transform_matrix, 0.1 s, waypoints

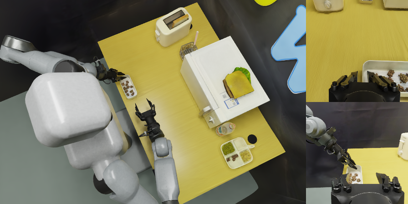R 229 92 181, 1 93 -37, 100 -1 0, 69. L 206 340 34, 67 -4 -74, 0 -100 5, 25. Camera 163 -211 1361, 10 23 -97, 91 -42 0
right matrix: 0.006 1.000 0.006 0.229 0.375 -0.007 0.927 0.092 0.927 -0.003 -0.375 0.181; gripper: 0.069
left matrix: 0.741 -0.002 0.672 0.206 0.034 -0.999 -0.040 0.340 0.671 0.053 -0.740 0.034; gripper: 0.025

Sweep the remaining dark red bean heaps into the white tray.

right matrix: 0.007 1.000 0.010 0.231 0.377 -0.012 0.926 0.083 0.926 -0.003 -0.377 0.186; gripper: 0.076
left matrix: 0.735 -0.003 0.678 0.196 0.026 -0.999 -0.033 0.339 0.678 0.042 -0.734 0.045; gripper: 0.026
